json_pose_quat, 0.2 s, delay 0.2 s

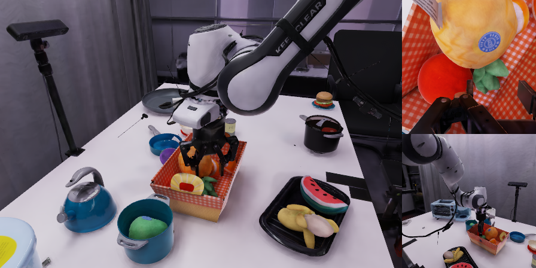R 649 -13 89, -1 -1 -100, -89 -46 2, 58. Camera 503 503 511, 27 -82 -50, -95 -31 0
{"arm": {"position": [0.649, -0.013, 0.089], "rotation": [0.007, 0.854, -0.521, -0.003], "gripper": 0.058}}

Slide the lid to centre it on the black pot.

{"arm": {"position": [0.652, -0.009, 0.092], "rotation": [-0.001, 0.856, -0.518, -0.002]}}
